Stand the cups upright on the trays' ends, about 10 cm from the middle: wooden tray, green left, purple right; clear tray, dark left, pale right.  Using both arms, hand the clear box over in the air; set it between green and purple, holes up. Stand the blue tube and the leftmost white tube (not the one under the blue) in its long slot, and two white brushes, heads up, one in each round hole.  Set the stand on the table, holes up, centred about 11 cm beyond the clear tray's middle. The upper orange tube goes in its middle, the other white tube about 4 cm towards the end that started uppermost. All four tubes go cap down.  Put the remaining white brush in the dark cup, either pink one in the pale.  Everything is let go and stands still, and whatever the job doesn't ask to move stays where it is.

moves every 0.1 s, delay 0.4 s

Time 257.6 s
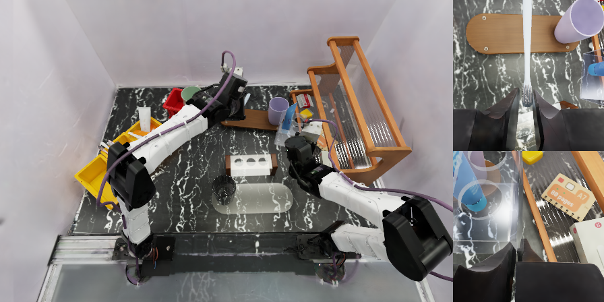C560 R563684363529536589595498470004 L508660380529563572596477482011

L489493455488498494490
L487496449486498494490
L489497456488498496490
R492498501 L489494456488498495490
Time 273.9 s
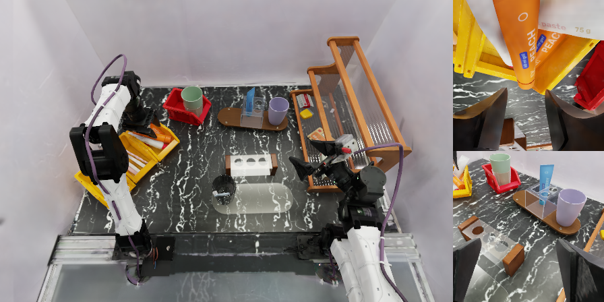C560 R555657342440495580580500560090 L426690381496600508517492598042

hold
L499509501497500498500
L497517502496499496500
L497518502496499496500
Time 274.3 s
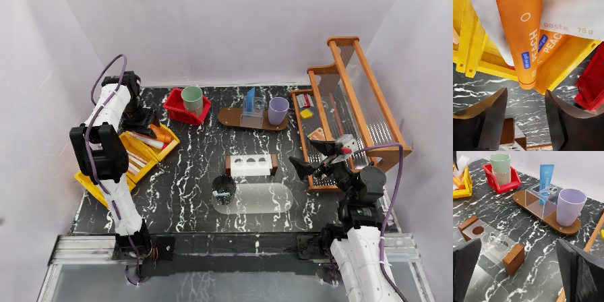C560 R554657342440495580580500560090 L426690381496600508517493598042

L499518500497500496500
L503513500499501496500
L505512501500502496500
L505515500500502497500
L505516500500502497500
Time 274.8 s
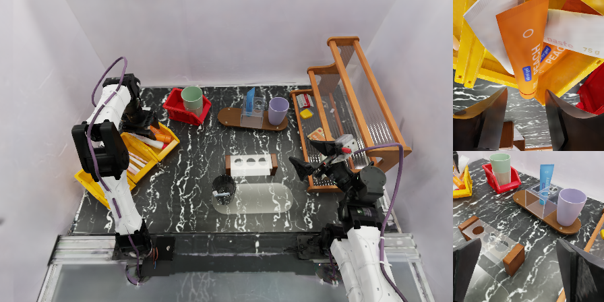C560 R554658342440495580580500560090 L424695381497600503515498599042

L505516500500501497500
L505515501501501497500
L505515501501502497500
L504513500500502497500
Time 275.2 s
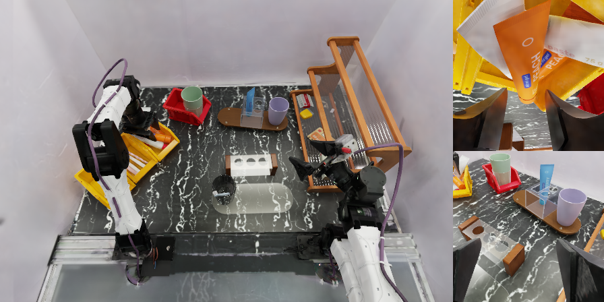C560 R554658342440495580580500560090 L424697381498600503515498599042

L504509501501502497500
L504506500501501497500
L504505500
L504505499
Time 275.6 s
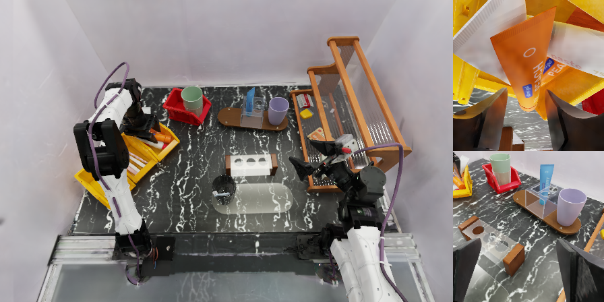C560 R554658342440495580580500560090 L424700382498600503515498599042

L504504499
L504504499
L504504498
L504504498
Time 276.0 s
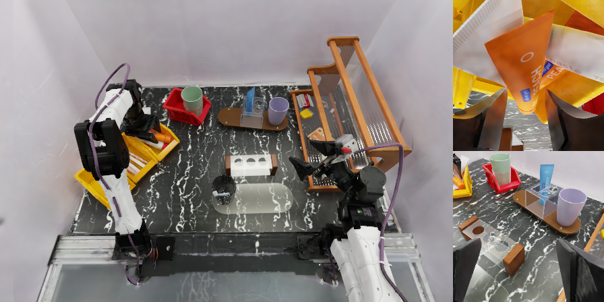C560 R554658342440495580580500560090 L424700382498600503515497599042

L504504498
L504504498
L504504498
L503503499
L503501500
L502500500
L502501500
L502501499
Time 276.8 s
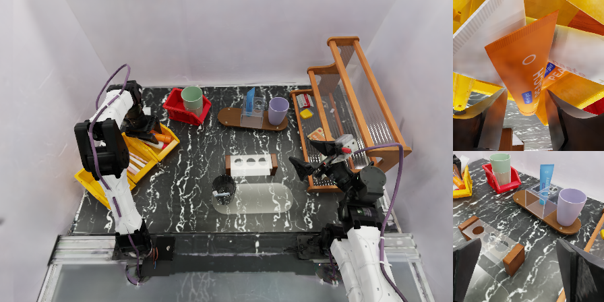C560 R554658342440495580580500560090 L425701382499600503515497599042

L503501500
L502500500
L503501499
L503501499
L503501499
L502500499
L502500499
L502500500
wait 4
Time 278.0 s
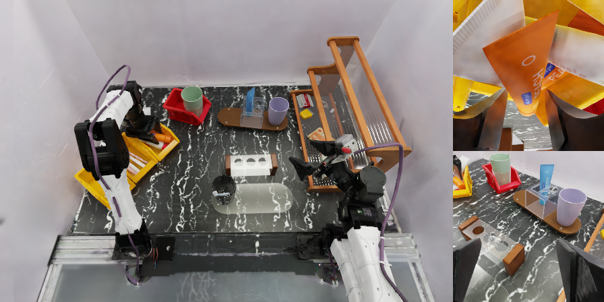C560 R554658342440495580580500560090 L425701382500600503515497599042

L501500500500501500460
L501500499500501500460
L501500499500501500472
L500500500500501500472
L500500500500501500472
L501499500
